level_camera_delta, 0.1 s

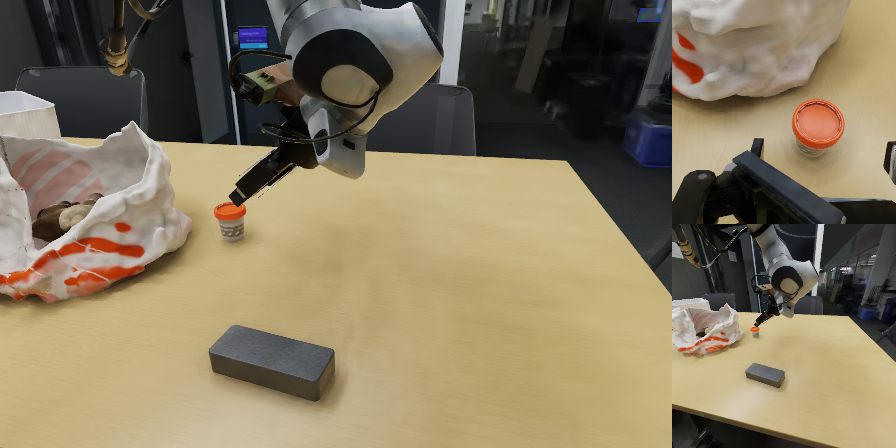R -135 257 633, -69 66 29, 38 -1 93, 88. Camera 352, -1 45 89, 100 2 0

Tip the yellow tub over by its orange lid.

R508504508501499507499
